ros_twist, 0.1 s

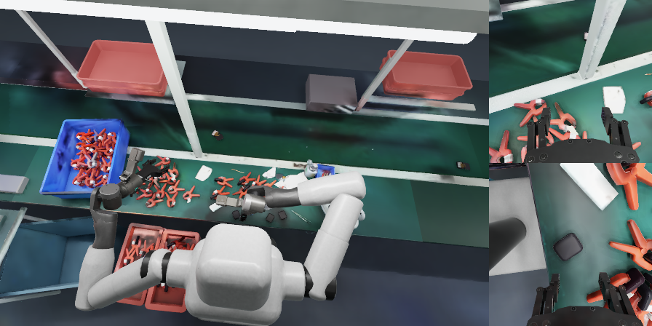R 251 3 63, 9 16 -98, 99 -9 8, 51. L 397 381 193, 76 -31 -57, -34 -94 6, 66. Camera 28 -7 1130, 40 2 -92, 9 -100 2

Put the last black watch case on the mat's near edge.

right_twist: {linear: {x: -0.006, y: -0.090, z: 0.043}, angular: {x: 0.01, y: 0.05, z: 0.03}}
right_gripper: {position: 0.058}
left_twist: {linear: {x: 0.050, y: -0.088, z: -0.029}, angular: {x: -0.10, y: -0.05, z: 0.20}}
left_gripper: {position: 0.066}
